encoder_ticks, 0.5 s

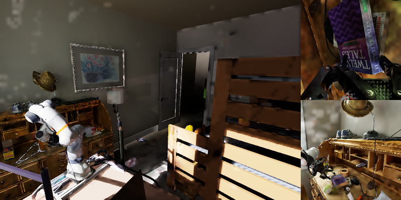R joints 33 42 -40 -115 -109 168 68, 647 -100 66, 57 -52 -63, -47 43 -77, 62. Camera -1104 565 919, 52 -83 -23, -85 -53 0
2424,2530,1591,744,802,3964,2820,62

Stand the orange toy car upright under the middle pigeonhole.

2459,2430,1528,663,932,3987,2674,62
